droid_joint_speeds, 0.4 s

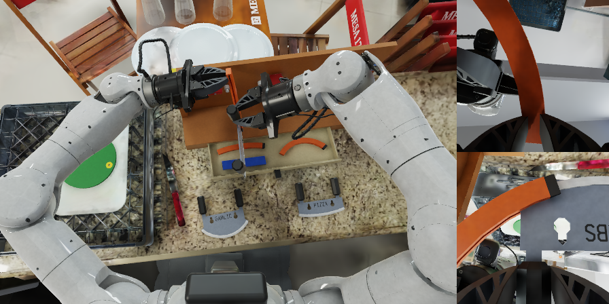R joints 64 -67 -71 -88 -69 8 -67, 419 -23 364, -2 79 -62, -99 -9 -8, 24. L joints -16 -46 27 -79 58 11 60, 501 3 394, 7 -97 23, 98 2 -19, 17. Camera 137 4 974, 30 -1 -95, 0 -100 1

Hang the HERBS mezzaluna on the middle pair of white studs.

[0.00, 0.00, 0.00, 0.00, 0.00, 0.00, 0.00, 1.00, 0.15, 0.03, 0.08, -0.19, -0.31, -0.38, -0.02, 1.00]
